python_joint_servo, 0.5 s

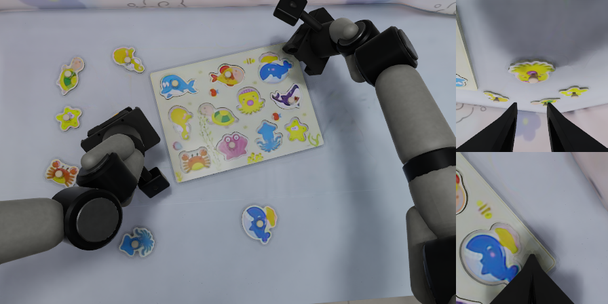R joints -33 29 -28 -60 -3 19 -56, 580 -227 19, 26 44 -86, 87 -50 1, 0. L joints -73 23 -112 -98 -42 39 -55, 425 100 58, 49 29 -82, -51 86 -1, 31. Camera 292 -55 620, 14 -6 -99, -5 -100 6
right.servo_j([-0.582, 0.504, -0.487, -1.045, -0.047, 0.336, -0.974])
right.gripper.move(0.000)
left.servo_j([-1.278, 0.406, -1.950, -1.712, -0.725, 0.684, -0.968])
left.gripper.move(0.031)

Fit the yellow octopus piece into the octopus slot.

left.servo_j([-1.250, 0.423, -1.938, -1.695, -0.766, 0.669, -0.970])
left.gripper.move(0.032)
